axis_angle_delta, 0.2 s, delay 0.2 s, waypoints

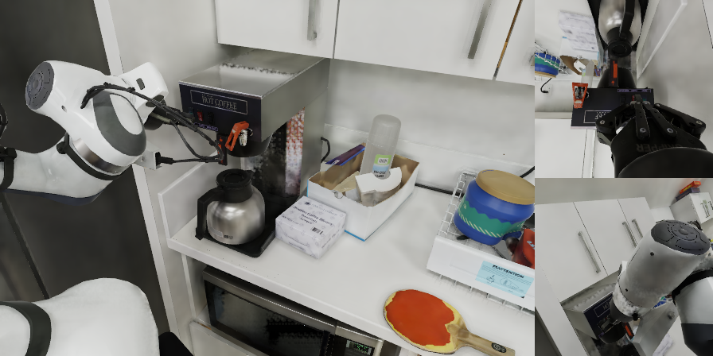R 415 446 373, 84 23 -50, -27 96 0, 0. Camera -6 -202 703, 61 58 -54, 69 -72 0

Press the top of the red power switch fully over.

position: 0.6 0.1 0.0; rotation: -0.47 -0.15 -0.87 0.6
